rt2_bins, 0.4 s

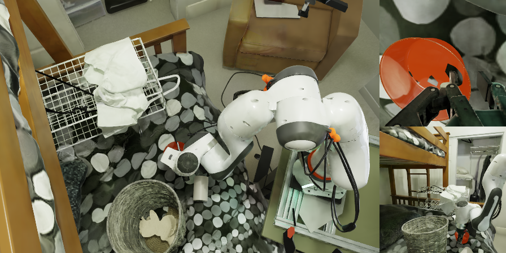R 518 158 57, 16 -16 -97, -60 76 -23, 32. Camera 375 421 1291, 13 -34 -93, -94 -35 0

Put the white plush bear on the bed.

0 127 134 183 128 131 137 161
